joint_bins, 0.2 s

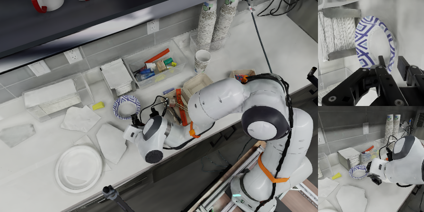R joints -17 25 46 -129 -109 131 40, 597 214 82, 75 -24 -61, -59 17 -79, 27. Camera 173 421 1119, 34 -30 -89, -65 -76 1

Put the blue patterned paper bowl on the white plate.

130 127 126 128 127 129 130 74
